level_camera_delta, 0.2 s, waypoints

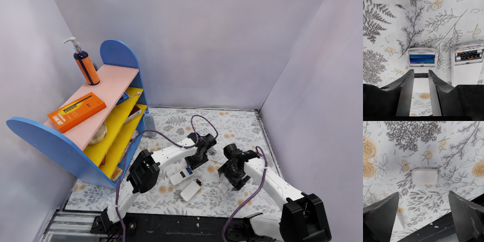R 245 795 266, 12 99 9, 62 -1 -78, 74. L 63 803 346, 8 99 6, 53 1 -85, 21. Camera 859, 1 77 64, 100 -1 0

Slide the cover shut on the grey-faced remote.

R500500500500500500501 L505464496512497483499
